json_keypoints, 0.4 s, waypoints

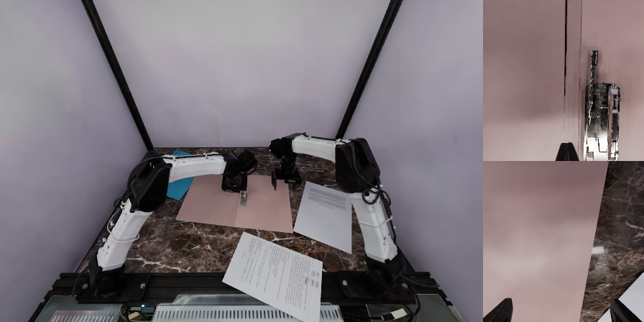R 372 -190 49, -6 -3 -100, -10 -99 4, 79. L 361 32 56, 36 -3 -93, -9 -100 -1, 0. Camera -165 3 675, 76 0 -65, 0 -100 -1
{"right": {"points": [379.6, -185.9, 168.5, 377.0, -140.8, 46.9, 367.3, -238.8, 50.7]}, "left": {"points": [317.0, 35.3, 167.3, 359.7, 22.3, 55.5, 361.5, 42.2, 55.6]}}

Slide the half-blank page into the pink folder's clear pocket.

{"right": {"points": [335.2, -216.6, 196.3, 331.9, -160.2, 81.6, 345.9, -246.8, 72.5]}, "left": {"points": [314.1, 37.1, 165.4, 352.2, 23.1, 52.0, 354.6, 43.0, 52.1]}}
